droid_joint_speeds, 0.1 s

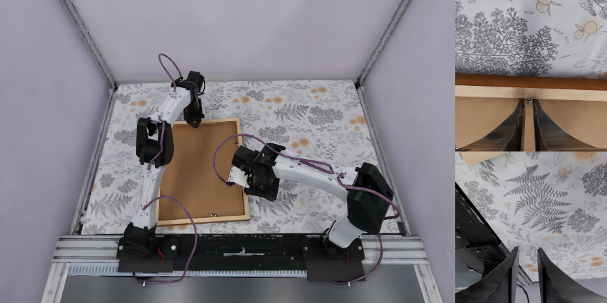R joints 55 93 70 -67 1 -20, 153 -104 105, -1 -1 -100, 97 -23 -1, 21. L joints -15 145 130 -61 -6 -22, 501 178 24, 26 4 -97, 13 -99 -1, 7. Camera -158 19 959, 49 2 -87, 1 -100 -2

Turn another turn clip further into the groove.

[0.00, 0.00, 0.00, 0.00, 0.00, 0.00, 0.76, -0.01, -0.02, -0.03, 0.07, 0.28, 1.17, 1.00]
